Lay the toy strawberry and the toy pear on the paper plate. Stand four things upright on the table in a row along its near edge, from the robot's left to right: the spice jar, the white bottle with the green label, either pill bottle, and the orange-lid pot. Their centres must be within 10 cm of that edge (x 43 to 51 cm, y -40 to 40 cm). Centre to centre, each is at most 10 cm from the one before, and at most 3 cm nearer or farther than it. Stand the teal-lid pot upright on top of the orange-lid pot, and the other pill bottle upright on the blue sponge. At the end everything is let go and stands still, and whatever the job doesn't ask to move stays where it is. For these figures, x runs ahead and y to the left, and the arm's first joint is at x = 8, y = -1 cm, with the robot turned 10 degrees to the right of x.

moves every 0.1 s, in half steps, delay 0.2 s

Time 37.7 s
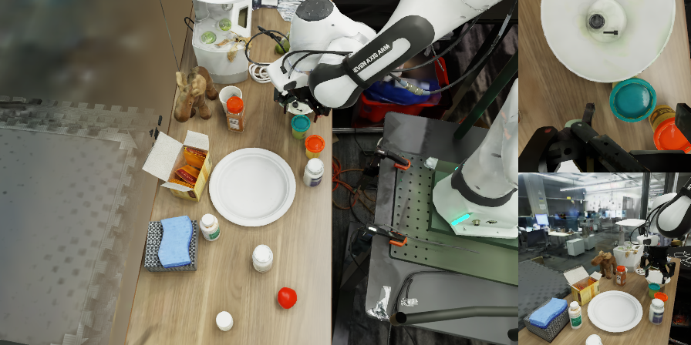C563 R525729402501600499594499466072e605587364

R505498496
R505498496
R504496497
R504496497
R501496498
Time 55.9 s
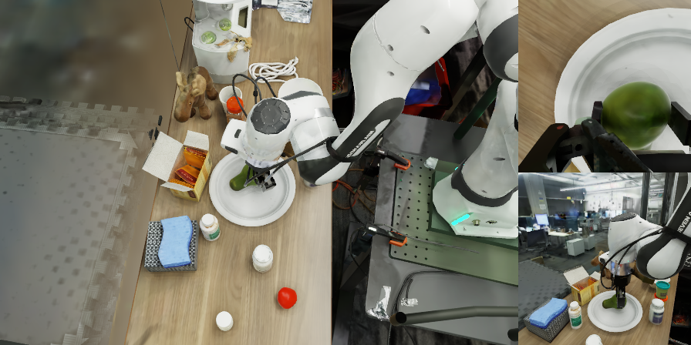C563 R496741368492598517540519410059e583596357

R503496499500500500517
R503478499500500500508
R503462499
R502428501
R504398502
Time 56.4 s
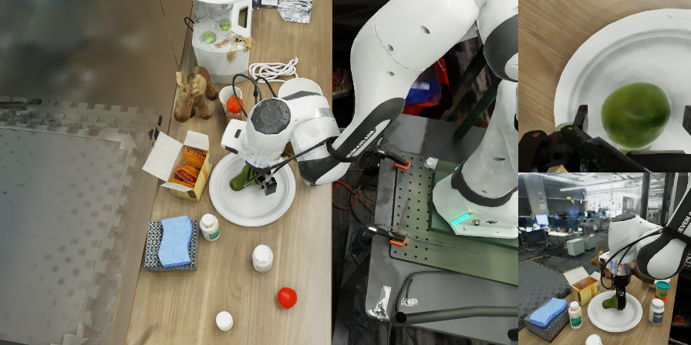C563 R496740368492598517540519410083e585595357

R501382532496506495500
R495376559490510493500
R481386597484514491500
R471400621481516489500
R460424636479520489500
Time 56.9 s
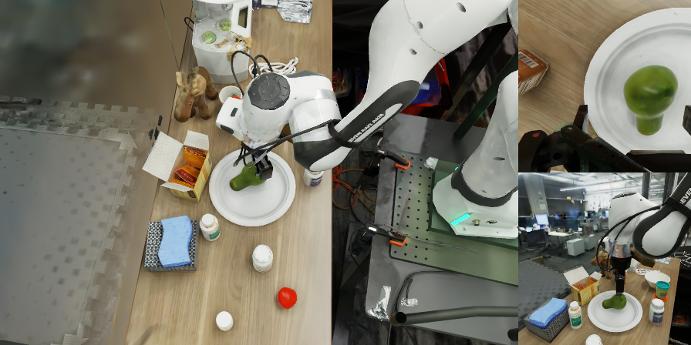C563 R493723375491598516534518408083e592591358

R452442638476520489500
R449470627476518489500
R444496615476516489500
R452522576480510491500
R460540544482506490500
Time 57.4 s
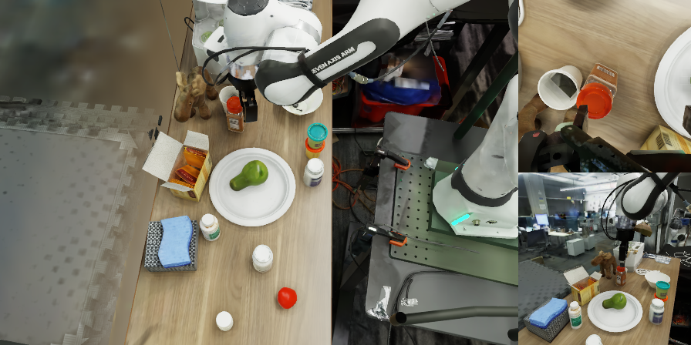C563 R488711403496600507520508402083e592592364

R470534513486500492500
R478520495488498493500
R483504489489496496500
R489494487490496497500
R492492486490496497500
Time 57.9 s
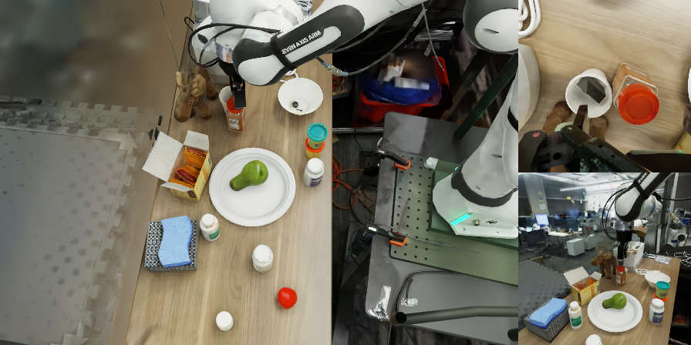C563 R484717410499600504516504401083e584597369

R493494487490496497500
R493496487492496498500
R495500493494496499500
R497502496
hold
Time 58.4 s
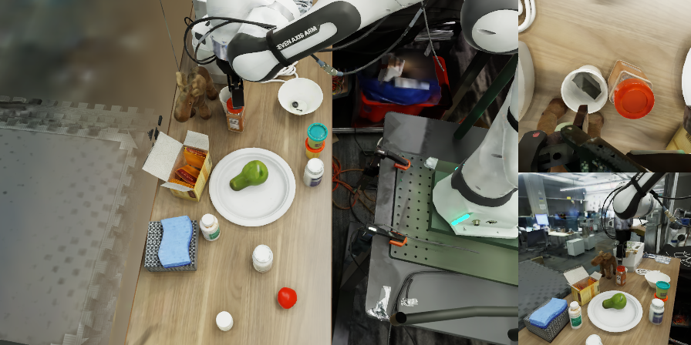C563 R483715408499600500518500402083e584598369

hold
hold
hold
hold
hold
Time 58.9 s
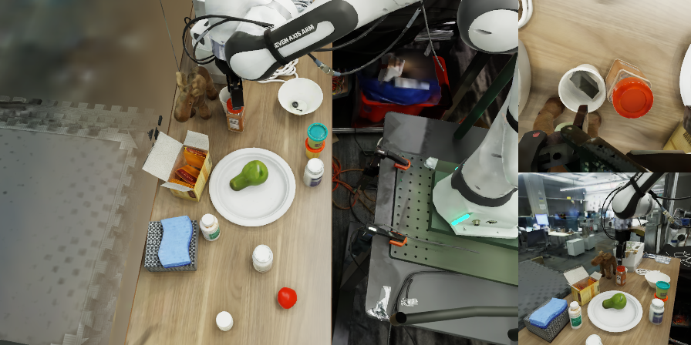C563 R483716408500600499518499402083e583598370

R500516500502500501489
R497532501502500501489
R497548501502500501491
R496558503
R494552503
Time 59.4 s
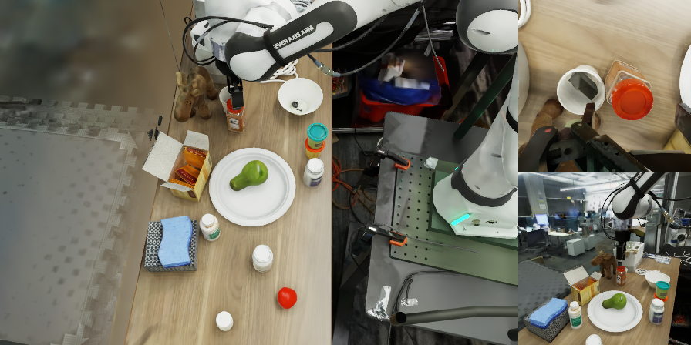C563 R483718408501600499518499402072e582599370

R494542503
R494526503
R494512503
R494504503
R495502504
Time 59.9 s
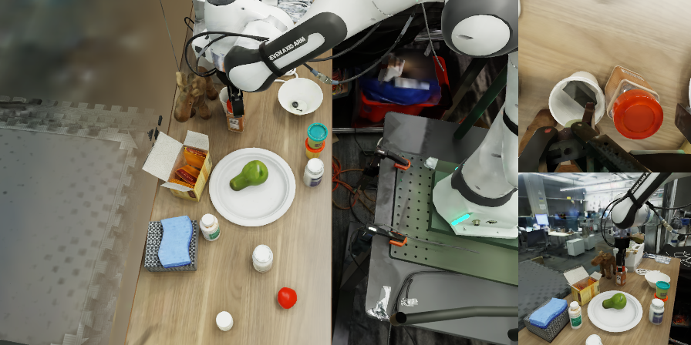C563 R483725408502600499518498402072e579601371

R495502504
hold
R503504499
R504504497
R504502497
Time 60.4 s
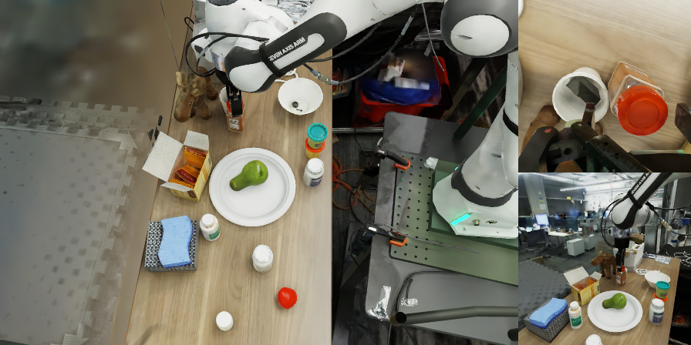C563 R482725409499600500518500402072e579602371

R504500497
R503498499
R503496499
R503496499
R503496499
R503496499
R503496499
R503496499
R503496499
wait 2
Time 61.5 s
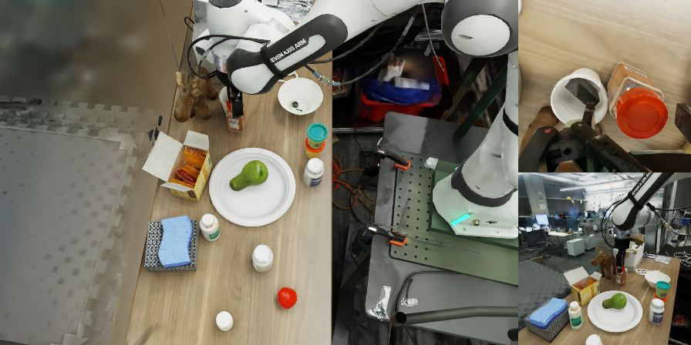C563 R482726408499600500518500402072e579601371

hold
hold
hold
R500502500501502498460
R500502500501502498460
R500502500501502498460
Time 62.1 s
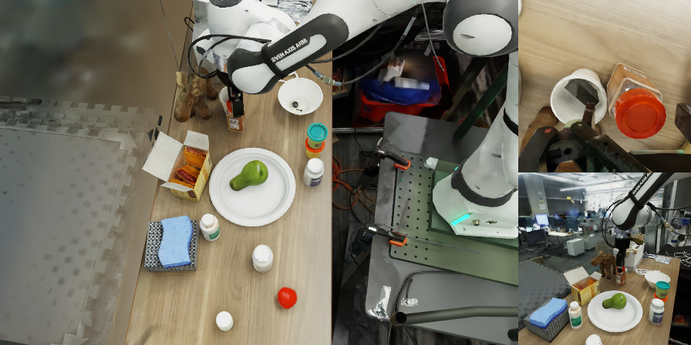C563 R482725408499600500518500402069e580601371

R500504500501500498460
R500504500501502498460
R499506502501502498460
R500478500501502498460
R500452500501500498460
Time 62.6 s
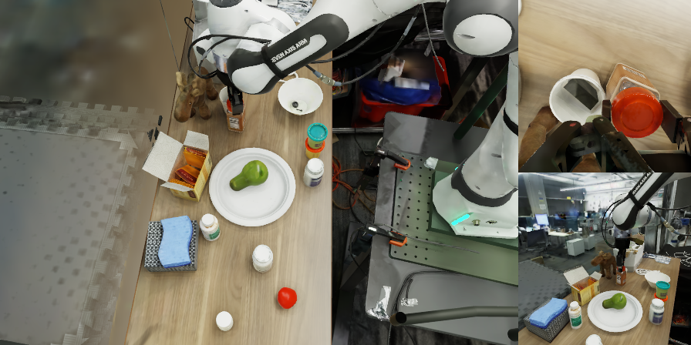C563 R482725408499600500518500402044e580601371

R515410476
R530372453
R555368412
R580380377
R601414352
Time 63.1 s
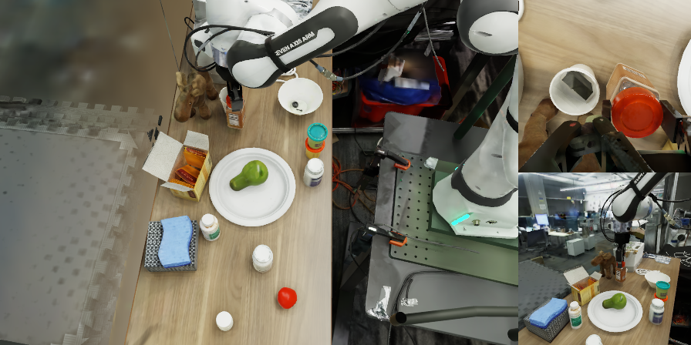C563 R483713403499600500518500402044e587596367

R613442343
R620468342
R620482347
R616494349
R610502353
